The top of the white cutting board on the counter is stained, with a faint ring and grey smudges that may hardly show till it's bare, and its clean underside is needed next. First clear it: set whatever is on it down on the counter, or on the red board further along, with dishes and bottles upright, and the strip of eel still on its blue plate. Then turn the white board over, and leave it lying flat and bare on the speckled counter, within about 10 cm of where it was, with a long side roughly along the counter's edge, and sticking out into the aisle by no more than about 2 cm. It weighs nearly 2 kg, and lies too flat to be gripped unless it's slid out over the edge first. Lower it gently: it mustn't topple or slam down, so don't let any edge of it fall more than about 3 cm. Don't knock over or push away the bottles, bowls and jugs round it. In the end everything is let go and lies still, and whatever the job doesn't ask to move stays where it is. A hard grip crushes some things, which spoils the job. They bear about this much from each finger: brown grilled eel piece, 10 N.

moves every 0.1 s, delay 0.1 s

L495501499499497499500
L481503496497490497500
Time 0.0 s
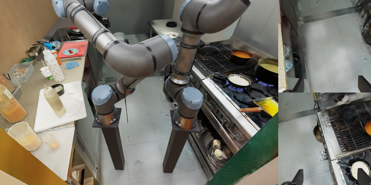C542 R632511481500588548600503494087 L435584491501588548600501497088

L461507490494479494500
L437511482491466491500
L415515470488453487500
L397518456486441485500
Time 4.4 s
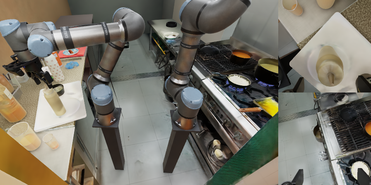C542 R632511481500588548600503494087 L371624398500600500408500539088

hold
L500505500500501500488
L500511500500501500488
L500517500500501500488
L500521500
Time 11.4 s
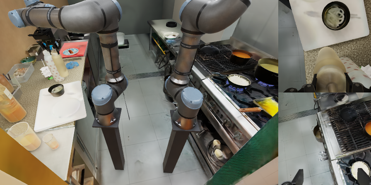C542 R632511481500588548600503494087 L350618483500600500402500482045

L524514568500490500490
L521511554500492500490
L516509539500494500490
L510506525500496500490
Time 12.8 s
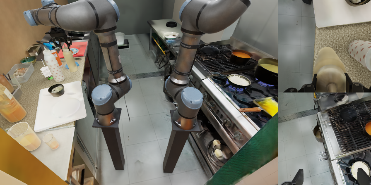C542 R632511481500588548600503494087 L358624505500600500404500471045

L501521499
L501522499
L501523499
L500524499
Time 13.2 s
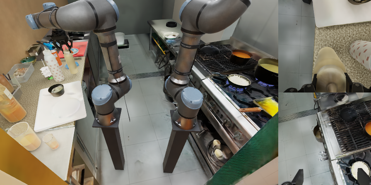C542 R632511481500588548600503494087 L358629505500600500404500471045

L500525499
L500522499
L501518499
L501514499
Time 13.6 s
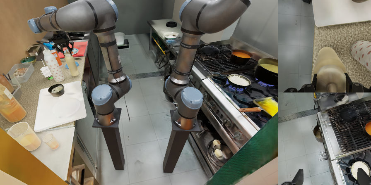C542 R632511481500588548600503494087 L358634505500600500404500471045

L501511499
L501510499
L501507499500500500523
L501505499500500500523
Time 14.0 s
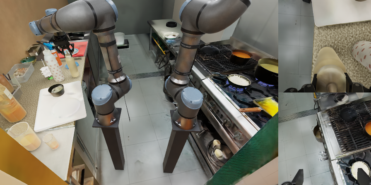C542 R632511481500588548600503494087 L358637505500600500404500471045

L501503499500500500523
L501502499500500500523
L501502499500500499517
hold
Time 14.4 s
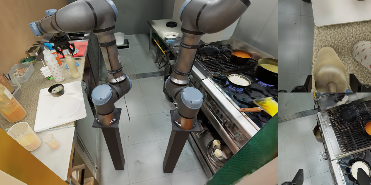C542 R632511481500588548600503494087 L358638505500600500404500471067

hold
hold
hold
hold
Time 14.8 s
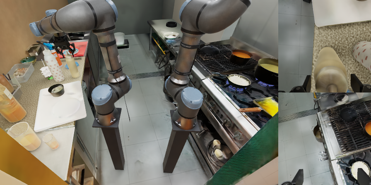C542 R632511481500588548600503494087 L358638505500600500404500471068

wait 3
L501496496
L502493491
L504490486
L505488482
L506487481
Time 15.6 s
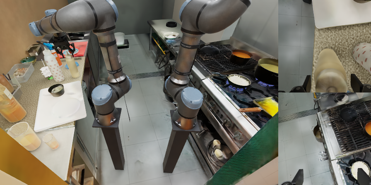C542 R632511481500588548600503494087 L358637503501600500404501471068

L506487480
L506486479
L506486479
L505489483
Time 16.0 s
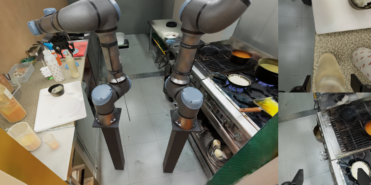C542 R632511481500588548600503494087 L360634499501600500404501471068

L504492488
L503495493
L502497496
L501498498
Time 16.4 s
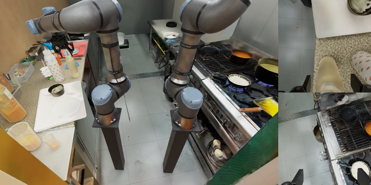C542 R632511481500588548600503494087 L361632495501600500404501471068

hold
hold
hold
hold
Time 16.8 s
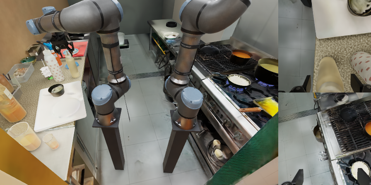C542 R632511481500588548600503494087 L361632495501600500404501471068

hold
L497504494500501501500
L491515476500502502500
L485530449500503504500
L482546421500504505500
L485560397499505506500
L493569384498506507500
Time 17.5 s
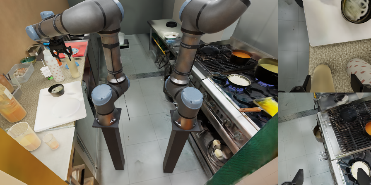C542 R632511481500588548600503494087 L358638484498600500404498473068

L498555408498505506500
L507554411498505506500
L512548423498504505500
L513540437498503504500
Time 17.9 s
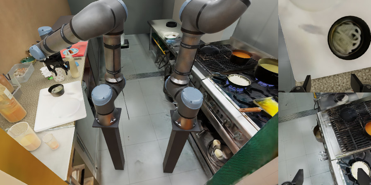C542 R632511481500588548600503494087 L357652460493600499403493477068

L511529455499502503500
L507518473
L504510486
L502505493
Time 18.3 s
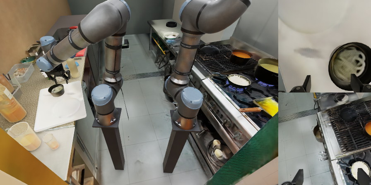C542 R632511481500588548600503494087 L359660448490599498403490479068

L501502497
hold
hold
hold
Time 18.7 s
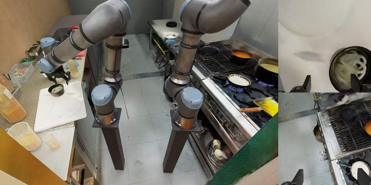C542 R632511481500588548600503494087 L360661446490599498403489480068

hold
hold
L499506500500500500460
L498511500500500500460
L498516500500500500460
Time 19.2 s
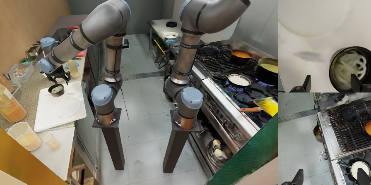C542 R632511481500588548600503494087 L360661446489599498403489480068

L498519499
L498519499500500499475
L499516499500500499487
L499513499
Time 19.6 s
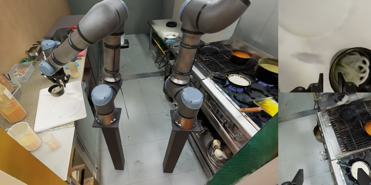C542 R632511481500588548600503494087 L359665446489599498403489480028

L499511499
L499510500
L500507500500500500473
L500505500500500500473
